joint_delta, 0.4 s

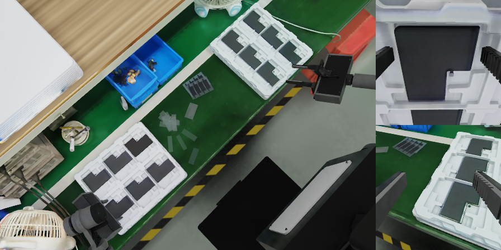R joints 59 -45 -71 -126 63 38 -14, 331 -364 167, 79 35 -50, 38 -92 -4, 57. L joints -114 -73 106 -91 -32 106 -108, 443 412 22, 0 -17 -99, 100 -2 1, 74. Camera 268 208 1187, 18 -17 -97, -70 -72 0

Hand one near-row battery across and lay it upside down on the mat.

R529635399595800385250499 L505499501506503491503479
